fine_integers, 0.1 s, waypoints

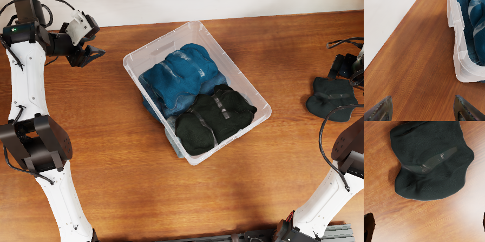R 391 -472 155, 8 -8 -99, -53 -85 3, 94. L 564 221 176, 39 -65 -65, -88 -46 -7, 56. Camera 39 20 903, 35 -3 -94, -8 -100 0
39133,-47202,15475,29618,-8473,1606,9381,56412,22076,17551,21668,-13609,10421,5591

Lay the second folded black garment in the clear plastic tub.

39649,-48305,16652,29907,-8015,2309,9488,56358,22039,17585,21609,-13731,10436,5532
